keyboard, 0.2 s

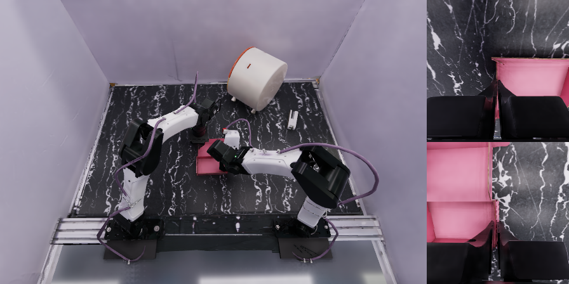R 51 826 386, -6 79 61, 100 5 4, 6. L -70 822 471, -7 97 22, 100 7 2, 1. Camera 856, 0 86 51, 100 0 0

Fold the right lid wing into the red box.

R> x4 L> f1 x1
